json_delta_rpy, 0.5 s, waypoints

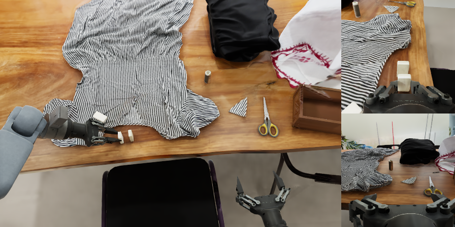R 420 -211 107, 95 15 -29, 15 -99 0, 103. L 572 217 28, 13 -76 -64, -98 -17 0, 25. Camera 143 -7 966, 48 4 -87, 2 -100 -4

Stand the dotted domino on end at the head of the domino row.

{"left": {"position": {"x": 0.5, "y": -1.8, "z": 0.3}, "rotation": {"roll": 0.0, "pitch": -0.3, "yaw": 0.0}, "grip": 0.43}}
